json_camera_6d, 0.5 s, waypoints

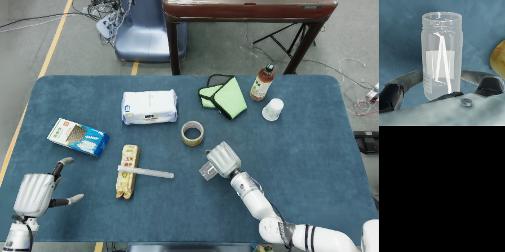R 113 131 842, 1 26 96, -64 -74 21, 54, tips -4 92 131, -11 138 145, -19 82 91, -37 86 78, -52 84 64. L -353 159 679, 40 -14 91, -24 -97 -4, 94, tips -39 68 141, -41 151 157, -7 82 92, 3 93 75, 22 93 73. Camera 895, -1 -40 -91
{"right": {"position": [0.113, 0.131, 0.842], "rotation": [-0.770, 0.619, -0.158, -0.638, -0.740, 0.211], "gripper": 0.054, "thumb": [-0.004, 0.092, 0.131], "index": [-0.011, 0.138, 0.145], "middle": [-0.019, 0.082, 0.091], "ring": [-0.037, 0.086, 0.078], "little": [-0.052, 0.084, 0.064]}, "left": {"position": [-0.353, 0.159, 0.679], "rotation": [-0.886, 0.196, 0.419, -0.235, -0.971, -0.044], "gripper": 0.094, "thumb": [-0.039, 0.068, 0.141], "index": [-0.041, 0.151, 0.157], "middle": [-0.007, 0.082, 0.092], "ring": [0.003, 0.093, 0.075], "little": [0.022, 0.093, 0.073]}}

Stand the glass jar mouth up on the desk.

{"right": {"position": [0.112, 0.124, 0.864], "rotation": [-0.816, 0.491, -0.305, -0.571, -0.769, 0.289], "gripper": 0.007, "thumb": [-0.004, 0.092, 0.131], "index": [-0.011, 0.139, 0.145], "middle": [-0.019, 0.082, 0.091], "ring": [-0.037, 0.086, 0.078], "little": [-0.052, 0.084, 0.064]}, "left": {"position": [-0.353, 0.159, 0.679], "rotation": [-0.886, 0.196, 0.419, -0.235, -0.971, -0.044], "gripper": 0.094, "thumb": [-0.039, 0.068, 0.141], "index": [-0.041, 0.151, 0.157], "middle": [-0.007, 0.082, 0.092], "ring": [0.003, 0.093, 0.075], "little": [0.022, 0.093, 0.073]}}
